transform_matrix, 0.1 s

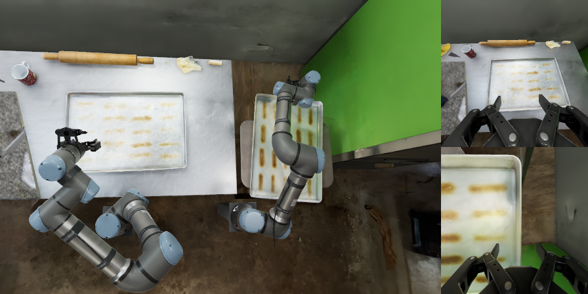R 740 -692 -1, 0 0 -100, 99 -11 0, 87. L 372 404 418, 45 -2 -89, 0 -100 2, 88. Camera 158 5 1632, 15 -14 -98, -2 -99 14
right matrix: 0.105 0.994 -0.001 0.740 0.994 -0.105 -0.003 -0.692 -0.003 -0.001 -1.000 -0.001; gripper: 0.087
left matrix: 0.891 0.003 0.453 0.372 0.013 -1.000 -0.020 0.404 0.453 0.024 -0.891 0.418; gripper: 0.088

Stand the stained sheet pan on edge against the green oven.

right matrix: 0.102 0.995 -0.005 0.739 0.995 -0.102 0.000 -0.693 -0.001 -0.005 -1.000 -0.004
